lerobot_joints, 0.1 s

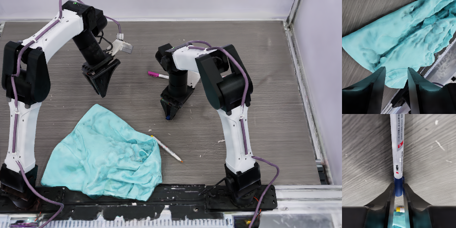R joints 28 116 77 -51 0 64, 292 -109 17, -1 1 -100, -58 -81 0, 13. L joints -23 126 114 -88 29 30, 301 101 135, -33 -39 -86, -69 -52 50, 33. Camera -422 -101 1070, 56 -1 -83, -1 -100 0
{"right_j1.pos": 28.1, "right_j2.pos": 116.2, "right_j3.pos": 77.4, "right_j4.pos": -51.3, "right_j5.pos": -0.4, "right_j6.pos": 64.1, "right_grip.pos": 15, "left_j1.pos": -23.3, "left_j2.pos": 125.6, "left_j3.pos": 114.4, "left_j4.pos": -88.4, "left_j5.pos": 29.1, "left_j6.pos": 30.0, "left_grip.pos": 37}

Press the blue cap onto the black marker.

{"right_j1.pos": 28.1, "right_j2.pos": 117.5, "right_j3.pos": 77.8, "right_j4.pos": -51.3, "right_j5.pos": 0.1, "right_j6.pos": 64.2, "right_grip.pos": 34, "left_j1.pos": -23.3, "left_j2.pos": 125.6, "left_j3.pos": 114.4, "left_j4.pos": -88.4, "left_j5.pos": 29.1, "left_j6.pos": 30.0, "left_grip.pos": 37}
